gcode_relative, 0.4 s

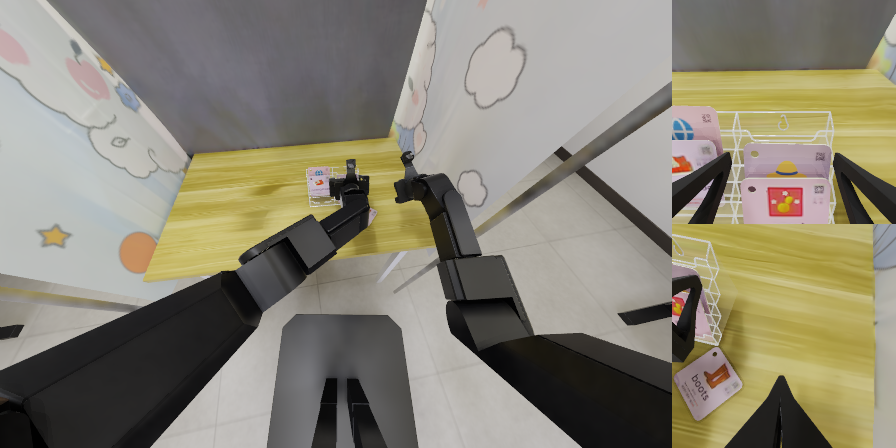R 643 -180 99, 61 20 -77, 33 -94 1, 0. L 704 -8 86, 93 11 -36, 11 -99 -1, 88. Base. Camera 217 23 596, 50 1 -86, 1 -100 -1

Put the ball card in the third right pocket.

T2 G91 G1 X-3.2 Y3.8 Z0.3 A0.4 B1.2 C1.3 S88.7
